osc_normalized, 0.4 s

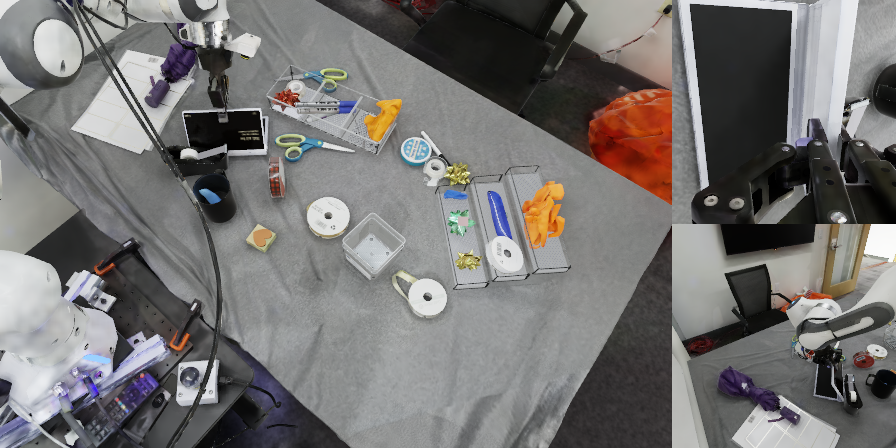R 560 173 100, -39 -36 -85, -63 -57 53, 10. Camera 166 -514 985, 35 29 -89, 64 -77 0

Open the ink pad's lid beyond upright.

[-0.013, 0.032, 0.014, 0.064, -0.065, -0.005, 1.00]
